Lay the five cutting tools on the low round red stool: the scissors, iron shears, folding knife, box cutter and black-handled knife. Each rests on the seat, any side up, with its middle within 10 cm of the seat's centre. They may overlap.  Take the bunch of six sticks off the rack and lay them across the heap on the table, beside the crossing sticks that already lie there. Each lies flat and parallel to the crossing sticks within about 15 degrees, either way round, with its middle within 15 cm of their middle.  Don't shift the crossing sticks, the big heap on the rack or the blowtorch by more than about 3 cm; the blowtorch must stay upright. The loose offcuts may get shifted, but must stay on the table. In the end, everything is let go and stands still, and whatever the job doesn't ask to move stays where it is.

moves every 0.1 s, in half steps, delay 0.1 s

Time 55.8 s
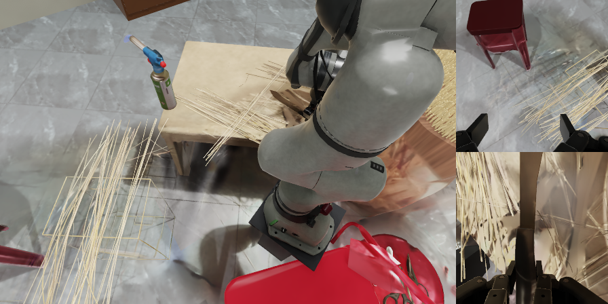C560 R579684393500600500570501571027e550533320 L375606232461587529561500579088e505561156

R593496403501522498490
R590496401500522500490
R590496401500520500490
R584500395500520500490
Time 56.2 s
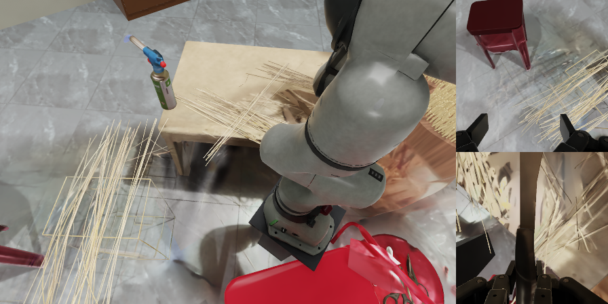C560 R595683375500600500580500559027e550532310 L375606232461587529561500579088e505561156

R581502395498522499490
R577506390498524499490
R577506390498524499490
R575510386501524498490
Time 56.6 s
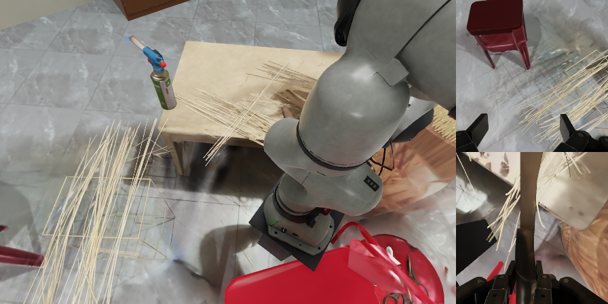C560 R613684350500600500591500542027e550533305 L375606232461587529561500579088e505561156

R575512386500526500490
R569516385498526499490
R567516384498526499490
R563518383498526499490
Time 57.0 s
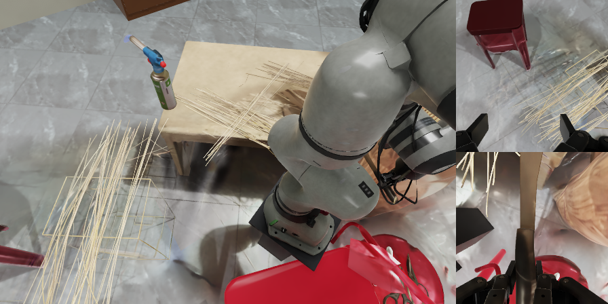C560 R628686326500600500597500523027e555533305 L375606232461587529561500579088e505561156

R559518381500526500490
R563522383500526500490
R561524382500528500490
R558534383499530502490
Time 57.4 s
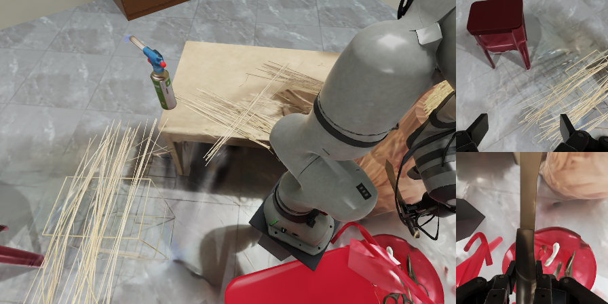C560 R638690304500600501600500505027e565534308 L375606232461587529561500579088e505561156

R557542385499532502490
R551560390500534500490
R547572397500536500490e613564487
R531594418500538500490e610574468
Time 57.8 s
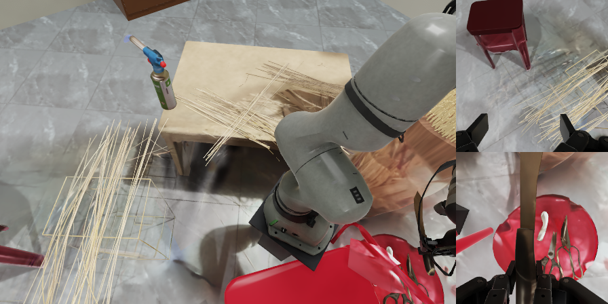C560 R648698280500600500598500481027e586542315 L375606232461587529561500579088e505561156

R522610429500538500490
R507626459501538498490
R500634474499536497490
R494634480499536497490
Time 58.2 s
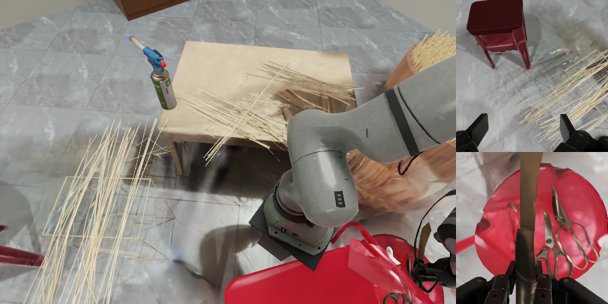C560 R651723265499600500587501450027e608562306 L375606232461587529561500579088e505561156

R493632477498538499490
R501622487500524500490
R505610492500506500490
R507582500
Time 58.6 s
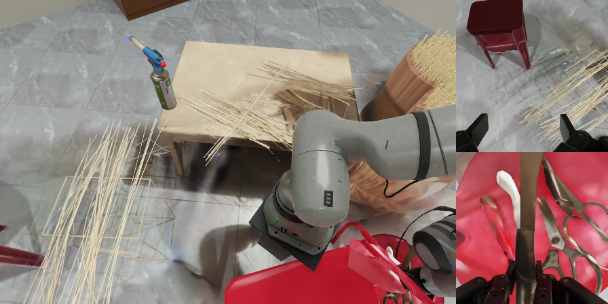C560 R648749261499600500575501434027e620582297 L375606232461587529561500579088e505561156

R505560496
R507536497e513538506
R507528500e511532516
R504518500
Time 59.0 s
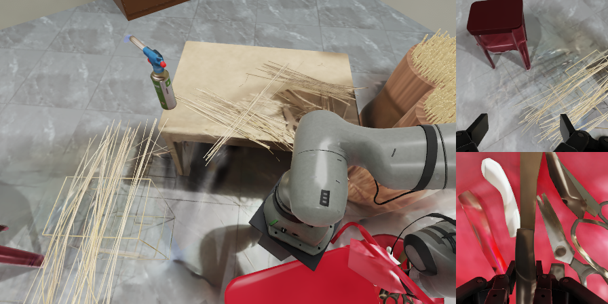C560 R649760261500600501575501433027e623593293 L375606232461587529561500579088e505561156

R500510500
R499504497500500500514
R499502497500500500513e504506519
R499502497500500500513e506508520
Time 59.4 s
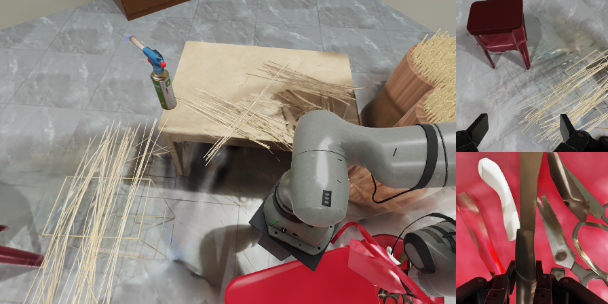C560 R649762261500600500575500434030e624595295 L375606232461587529561500579088e505561156

R503502499498500499506
R502504501
R498502496
hold
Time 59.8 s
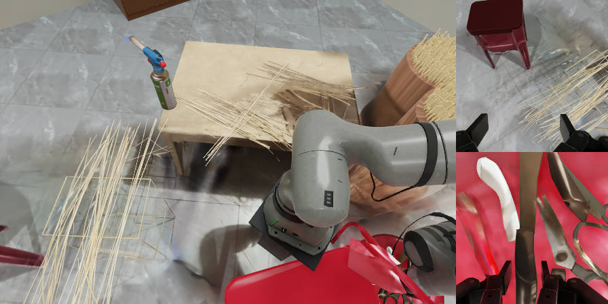C560 R649762261500600499575500433040e625596297 L375606232461587529561500579088e505561156

hold
hold
hold
hold
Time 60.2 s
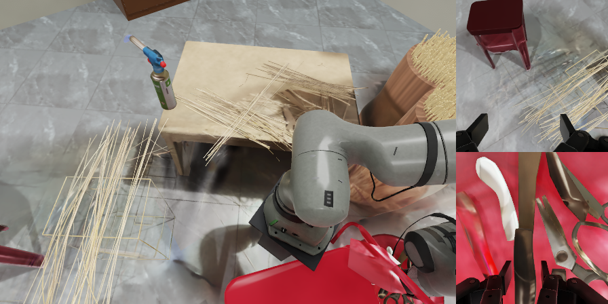C560 R650762261500600500575500433039e625596297 L375606232461587529561500579088e505561156

R498492499
R499482502
R499456502
R499436502
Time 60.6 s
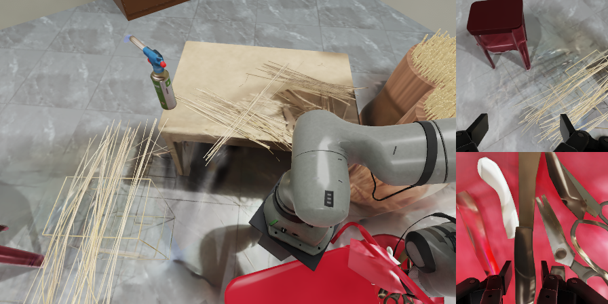C560 R649761261500600499575499433039e625595297 L375606232461587529561500579088e505561156

R499410502e479422544
R498396503e469412549
R497388505
R495390504
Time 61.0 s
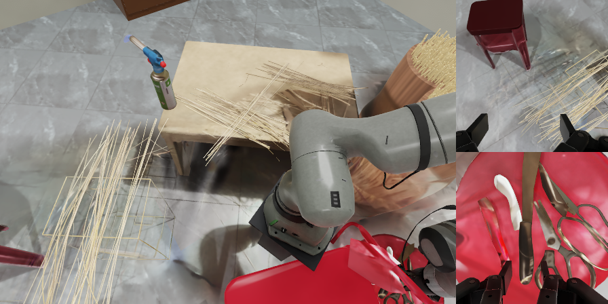C560 R650741261501600500575499434039e619578305 L375606232461587529561500579088e505561156

R492410497
R496428500
R494456501
R496472502
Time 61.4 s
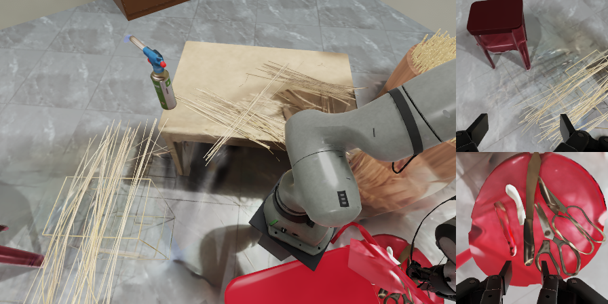C560 R650724261501600500575499434039e611564311 L375606232461587529561500579088e505561156

R497490501
hold
hold
hold
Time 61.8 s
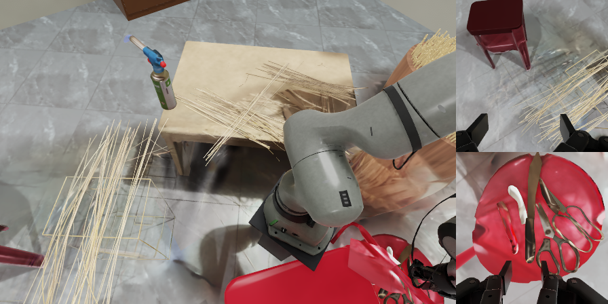C560 R649721261500600500575500434039e609562312 L375606232461587529561500579088e505561156

R502492501500494500500
R504484505500490500500
R510464514500476500500
R513448520502466501500
R511430538502456501500
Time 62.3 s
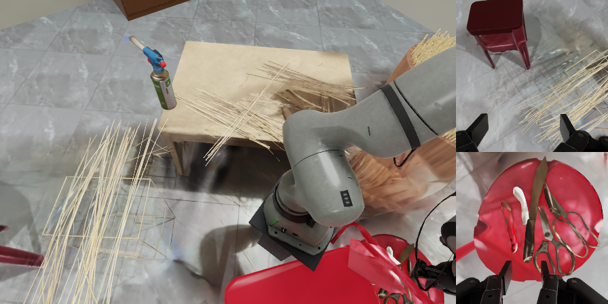C560 R651717263500600500583500444039e606558313 L375606232461587529561500579088e505561156

R507422549500448500500
R481430585500450500500
R462440611500454500500
R445456624497458501500
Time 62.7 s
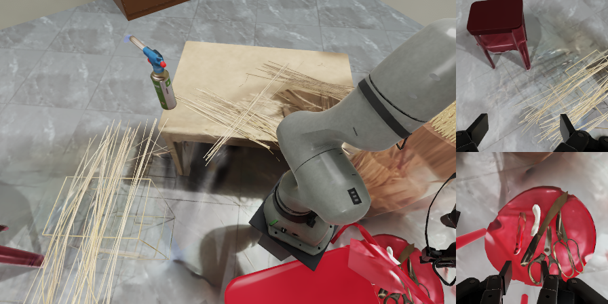C560 R652704273500600501596500473039e595548317 L375606232461587529561500579088e505561156

R445462619498464499500
R441472619498470499500
R443474615498472499500
R440476621498474499500
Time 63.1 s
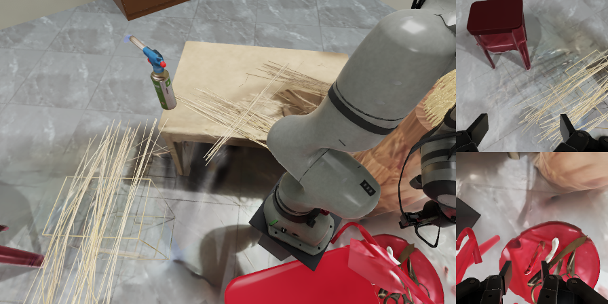C560 R640696302500600500600500503039e574538316 L375606232461587529561500579088e505561156

R441478619500476500500
R442478617501474498500
R439478618500474500500
R432478618498476499500
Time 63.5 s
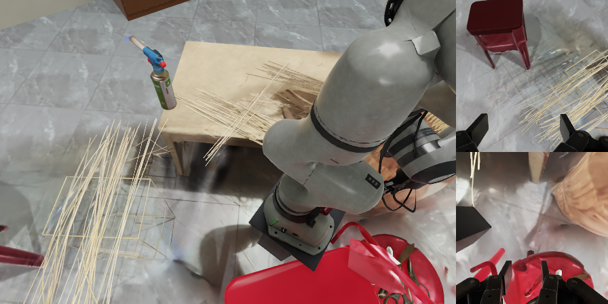C560 R627691327500600500597500523039e562534307 L375606232461587529561500579088e505561156

R427480615500476500500
R422480611501482498500
R418480609500488500500
R412480605500502500500
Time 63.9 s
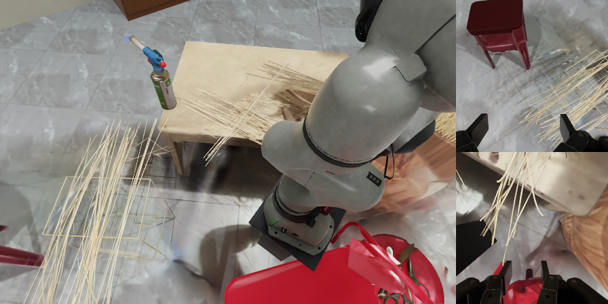C560 R614688348500600500593500537039e555533305 L375606232461587529561500579088e505561156

R407480602500514500500
R401480596500516500500
R398480594500514500500
R395480590502514501500
